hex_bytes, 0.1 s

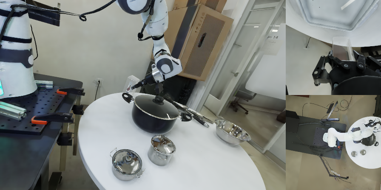R 28 323 908, -68 71 21, -33 -3 -94, 79. Camera 411, 11 37 92, 96 -28 0

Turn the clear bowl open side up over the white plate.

8097FB8038008008008DD
